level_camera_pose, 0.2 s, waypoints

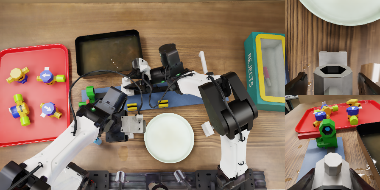R -57 815 315, -96 25 -13, -10 13 99, 36. L -59 838 146, 34 94 1, 6 -1 -100, 56. Camera 906, 0 95 31, 100 0 0
R486704329404525487490513599036 L485709286534594501506499400056

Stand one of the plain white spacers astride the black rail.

R486705328404524485488514598025
